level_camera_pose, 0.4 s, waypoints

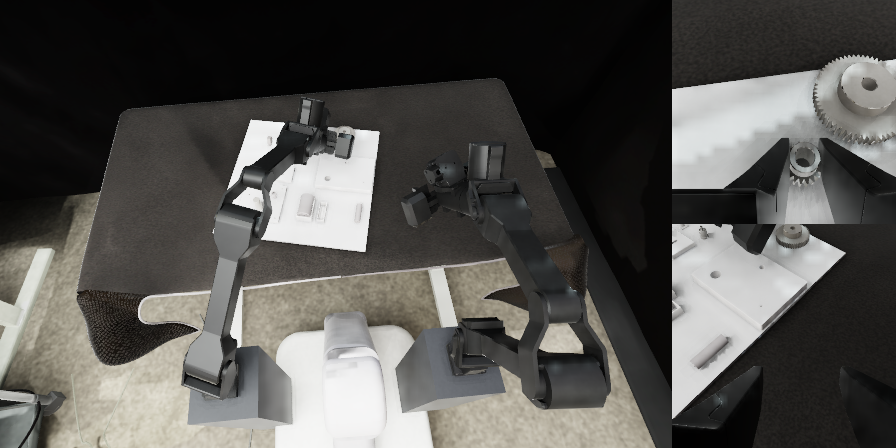R 172 675 463, -40 65 65, 85 0 52, 38. L -51 808 719, 22 68 69, 95 0 -30, 12. Camera 841, -2 87 49, 100 2 0
R543669366460565565585500552038 L487702430522568569595500470012

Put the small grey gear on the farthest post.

R543669366460565565585500552039 L475691436516568571598500478000
